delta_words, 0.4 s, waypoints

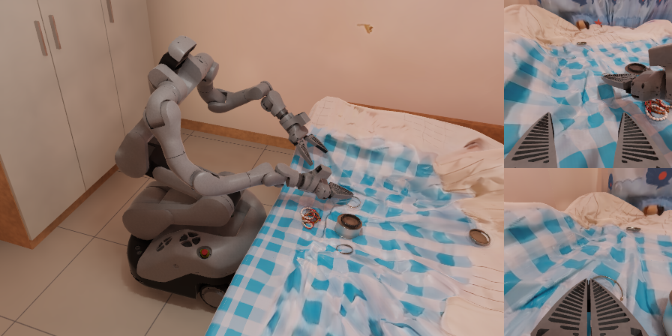R 419 1208 1562, 91 40 13, 11 7 -99, 1. L 300 1134 1745, 63 60 -49, -61 0 -79, 119. Base. Camera 1274, 0 56 83, 100 0 0

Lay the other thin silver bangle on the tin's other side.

R down 4 tipright 1 close 1 L right 0 tipaway 0 B500500500
